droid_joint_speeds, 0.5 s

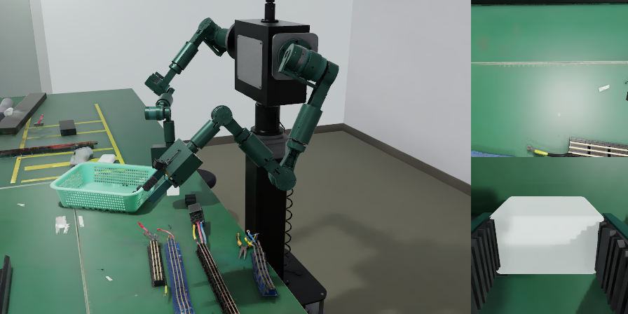R joints -46 88 27 -65 40 87 -6, 362 -87 119, -1 1 -100, 96 -28 -1, 45. L joints 65 79 -87 -112 2 91 -16, 557 461 343, 74 0 -67, -2 -100 -2, 80. Torso joints 55. Base. Camera 795 1722 907, -34 -87 -34, -93 37 0

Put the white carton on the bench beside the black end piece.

[0.05, 0.02, -0.09, 0.10, 0.04, -0.06, 0.02, 0.46, 0.00, 0.00, 0.00, 0.00, 0.00, 0.00, 0.00, 0.00, 0.000, 0.000, 0.000, 0.000]
